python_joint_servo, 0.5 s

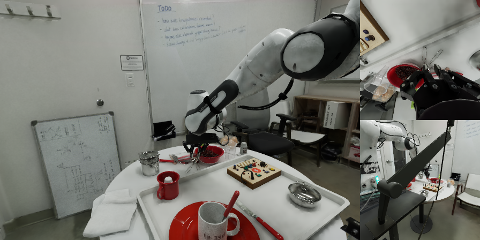R joints 5 81 1 -51 -10 143 36, 806 56 74, 21 -8 -97, 40 91 1, 25. Camera 119 489 480, 86 -44 -26, -47 -88 -4
arm.servo_j([0.080, 1.408, 0.011, -0.888, -0.168, 2.493, 0.623])
arm.gripper.move(0.025)

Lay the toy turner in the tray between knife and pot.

arm.servo_j([0.078, 1.431, 0.007, -0.851, -0.166, 2.454, 0.621])
